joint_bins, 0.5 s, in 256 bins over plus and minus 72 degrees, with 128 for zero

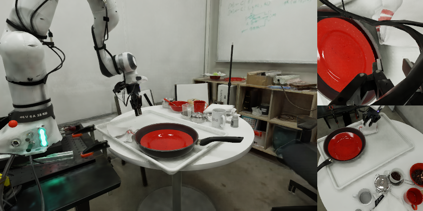R joints 8 25 10 -131 -42 138 59, 457 94 127, -5 -41 -91, 6 91 -41, 37. Camera 32 -776 450, 52 81 -28, 84 -55 -3

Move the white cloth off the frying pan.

141 143 131 143 147 117 157 151
